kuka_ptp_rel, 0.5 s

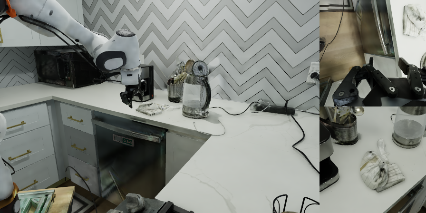R joints 15 -7 23 -130 30 141 69, 398 -437 147, 44 -11 -89, 53 -77 36, 59. Camera -572 -381 435, 94 -17 -30, -17 -98 0

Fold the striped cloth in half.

PTP_REL {A1 10.57, A2 17.40, A3 0.36, A4 14.95, A5 -19.34, A6 10.79, A7 35.16}
GRIP(50.2)
